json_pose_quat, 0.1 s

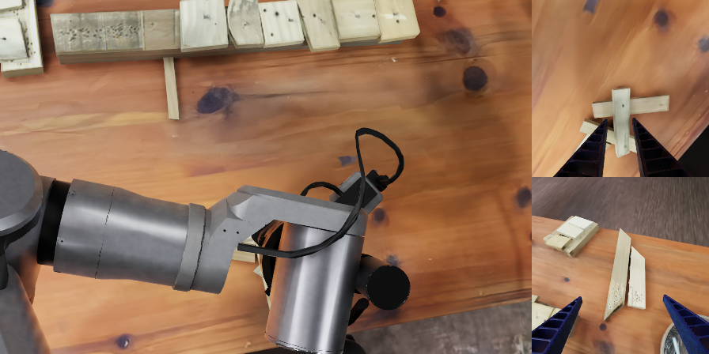R 533 -321 189, 76 21 -61, 27 -96 1, 103. L 200 -8 28, 12 -18 -98, -83 -55 0, 33. Camera 186 162 844, 12 -18 -98, -15 -97 16
{"right": {"position": [0.533, -0.321, 0.189], "rotation": [0.057, -0.888, -0.124, -0.438], "gripper": 0.103}, "left": {"position": [0.200, -0.008, 0.028], "rotation": [0.049, 0.876, -0.470, 0.094], "gripper": 0.033}}

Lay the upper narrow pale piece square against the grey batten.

{"left": {"position": [0.199, -0.010, 0.022], "rotation": [0.050, 0.876, -0.470, 0.093], "gripper": 0.034}}
